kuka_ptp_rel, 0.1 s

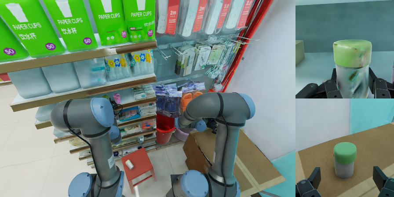R joints -94 -126 -124 -45 24 117, 402 -684 858, -24 -89 -38, -96 26 -1, 80. L joints -87 -115 -142 74 107 -2, 530 255 1114, 94 34 -5, 34 -94 0, 46. Camera -101 -70 1786, 69 1 -72, -1 -100 -3

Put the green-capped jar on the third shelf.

R: PTP_REL {A1 -0.14, A2 -0.15, A3 0.10, A4 0.24, A5 -0.08, A6 -0.15}
L: PTP_REL {A1 -0.07, A2 -0.37, A3 0.02, A4 0.36, A5 0.07, A6 0.00}
L: GRIP(5.9)
